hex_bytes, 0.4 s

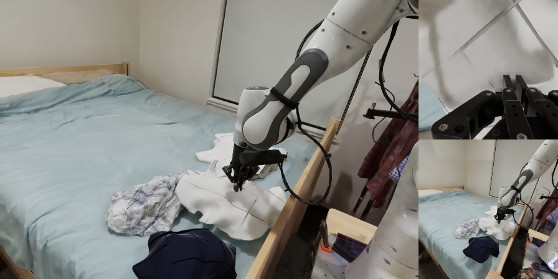R 156 477 664, 1 100 0, -94 1 -35, 9. Camera 608, 5 42 91, 99 -12 0

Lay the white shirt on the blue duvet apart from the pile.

8027FF7FC800800800FF0
